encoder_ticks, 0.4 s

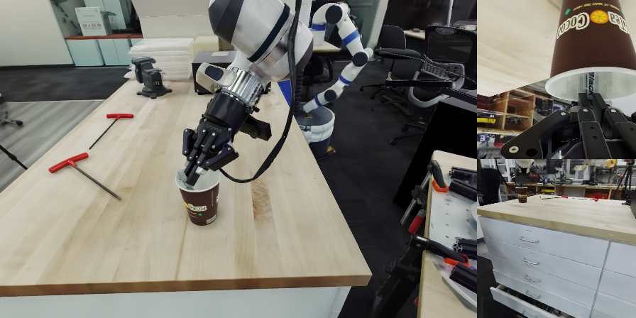R joints 41 26 -19 -115 86 129 -127, 557 373 118, 6 77 -64, -100 8 0, 10. Camera 270 623 408, 47 -68 -56, -82 -57 -1
2510,2344,1830,735,3029,3521,604,10

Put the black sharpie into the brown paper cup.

2510,2342,1830,733,3029,3521,604,34
